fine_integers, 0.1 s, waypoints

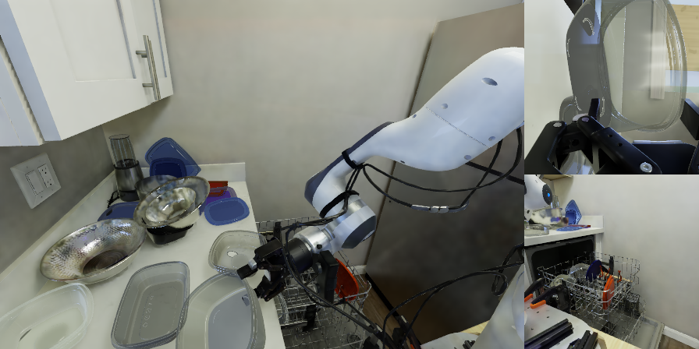R 218 483 147, -29 95 -11, -3 10 99, 81. Camera -89 531 551, 87 -25 -42, -27 -96 1
21829,48311,14722,3200,-21821,-19561,8111

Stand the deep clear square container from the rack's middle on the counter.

22141,48374,11840,3342,-22431,-19600,4368
